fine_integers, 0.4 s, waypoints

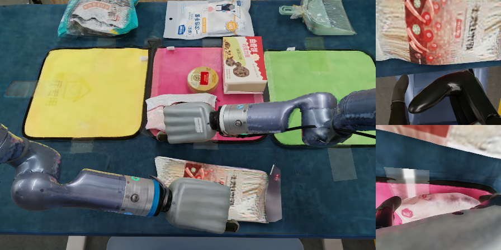R 411 30 21, 40 2 -92, -6 100 -1, 104, tips 4 67 145, 4 161 145, -14 84 91, -31 83 84, -45 82 69. L 196 -3 55, -4 -1 -100, -10 -99 1, 96, tips 11 67 140, 21 154 143, 32 81 98, 42 80 77, 56 83 63. Camera 8 -1 695, 52 4 -85, 2 -100 -3
41073,2963,2055,-783,27305,60,10400,430,6674,14456,424,16118,14534,-1351,8408,9140,-3112,8322,8361,-4493,8215,6913,19559,-330,5495,31290,-1635,-564,9622,1149,6716,14020,2055,15371,14347,3213,8088,9818,4249,8019,7726,5612,8283,6340

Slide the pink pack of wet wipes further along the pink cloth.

43109,3727,2029,794,26611,-179,10400,431,6674,14456,423,16117,14534,-1350,8408,9140,-3112,8322,8361,-4492,8216,6910,19541,-327,5489,31284,-1634,-554,10200,1143,6787,13992,2072,15310,14359,3213,8088,9818,4249,8019,7726,5612,8283,6340
